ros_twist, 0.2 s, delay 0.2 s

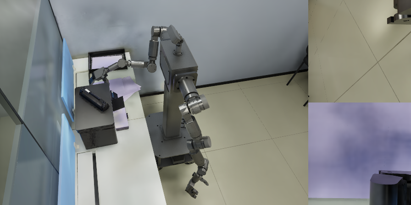R 567 -361 62, -15 15 -98, -89 40 20, 114, tips -59 -32 151, -97 -161 147, -73 -182 144, -5 -90 64. L -88 617 -297, -84 43 -33, 47 29 -83, 123, tips -62 49 146, -92 187 128, -70 213 122, -11 105 32. Base. Camera 444 1272 1636, -14 -64 -76, -98 22 0

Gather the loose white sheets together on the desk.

right_twist: {linear: {x: -0.002, y: 0.003, z: -0.007}, angular: {x: 0.00, y: 0.02, z: 0.00}}
right_gripper: {position: 0.115}
right_thumb: {thumb_x: 0.000, thumb_y: 0.000, thumb_z: 0.000}
right_index: {index_x: 0.000, index_y: 0.000, index_z: 0.000}
right_middle: {middle_x: 0.000, middle_y: 0.000, middle_z: 0.000}
right_ring: {ring_x: 0.000, ring_y: 0.000, ring_z: 0.000}
left_twist: {linear: {x: 0.000, y: 0.000, z: 0.000}, angular: {x: 0.00, y: 0.00, z: 0.00}}
left_gripper: {position: 0.124}
left_thumb: {thumb_x: 0.000, thumb_y: 0.000, thumb_z: 0.000}
left_index: {index_x: 0.000, index_y: 0.000, index_z: 0.000}
left_middle: {middle_x: 0.000, middle_y: 0.000, middle_z: 0.000}
left_ring: {ring_x: 0.000, ring_y: 0.000, ring_z: 0.000}
cmd_vel: {linear: {x: 0.000, y: 0.000}, angular: {z: 0.00}}
